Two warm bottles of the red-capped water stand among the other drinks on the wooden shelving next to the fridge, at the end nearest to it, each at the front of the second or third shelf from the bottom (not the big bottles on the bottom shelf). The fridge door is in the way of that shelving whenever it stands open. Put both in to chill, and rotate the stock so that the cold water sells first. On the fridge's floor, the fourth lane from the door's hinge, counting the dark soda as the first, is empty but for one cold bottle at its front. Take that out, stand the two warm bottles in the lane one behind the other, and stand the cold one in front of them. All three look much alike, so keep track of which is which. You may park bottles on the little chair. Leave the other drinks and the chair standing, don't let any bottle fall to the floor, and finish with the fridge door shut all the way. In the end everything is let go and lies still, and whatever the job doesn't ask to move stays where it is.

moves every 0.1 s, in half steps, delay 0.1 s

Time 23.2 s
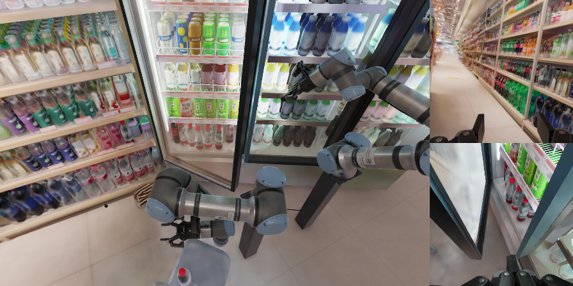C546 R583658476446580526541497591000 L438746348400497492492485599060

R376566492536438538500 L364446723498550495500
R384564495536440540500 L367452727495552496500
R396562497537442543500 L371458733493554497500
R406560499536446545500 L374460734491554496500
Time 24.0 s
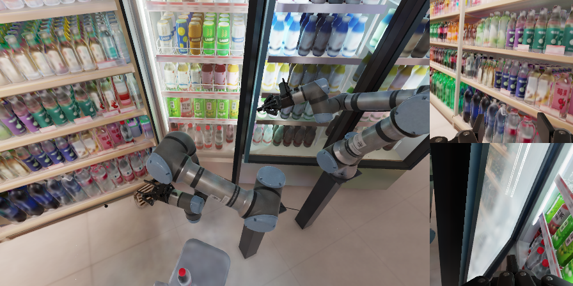C546 R553674476413548509495473596000 L404735405407504537537489592060

R434556489506472528500 L387474741484558498500
R435554479499480519500 L389476742484556498500
R453540477496488511500 L391478741484556498500
R467526480496494505500 L393480742486554499500
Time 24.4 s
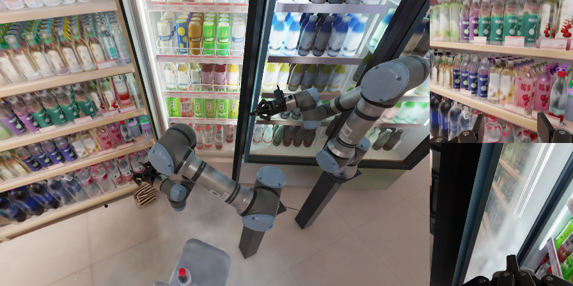C546 R545681475407536499487468594000 L390733434419508558558494581060

R481514488 L395484742486552499500
R490506494 L395486742486550497500
R494502498 L395494742488548497500
L396500740488544497500
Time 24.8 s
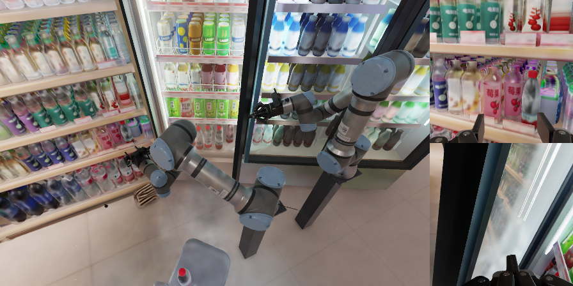C546 R542683474406535497486469594000 L379732460432513572573497569060

L399506733490538498500
L402510724490532498500
L418512689494524500500
L432512656496516499500
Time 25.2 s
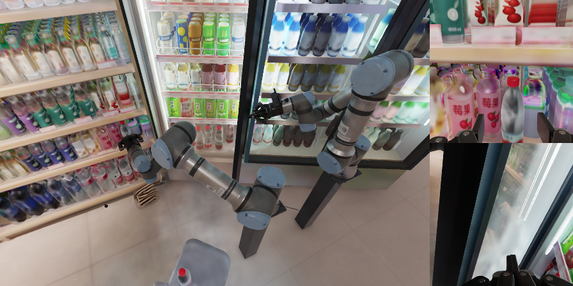C546 R542683474406535497486469594000 L364733491447518583584500554060

L456508605498510499500
L472504566
L486502535
L493500519
